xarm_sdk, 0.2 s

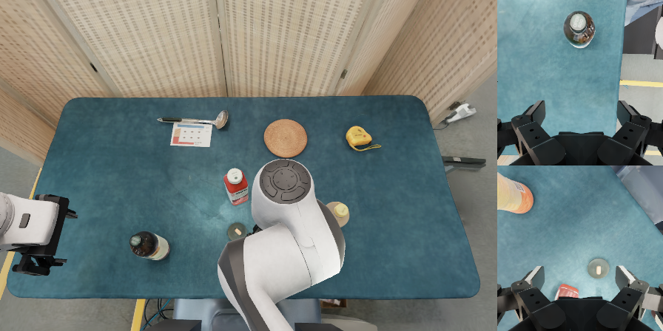R 347 -49 189, 0 0 -100, -75 66 0, 85. L 293 385 277, 0 0 -100, -100 -3 0, 85. Camera 225 -6 852, 39 2 -92, 2 -100 -1
right.set_servo_cartesian([346.8, -48.6, 189.4, 180.0, 0.2, -131.5])
right.set_gripper_position(848)
left.set_servo_cartesian([293.2, 384.8, 277.4, -179.9, -0.1, -88.5])
left.set_gripper_position(849)

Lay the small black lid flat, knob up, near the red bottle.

finish()
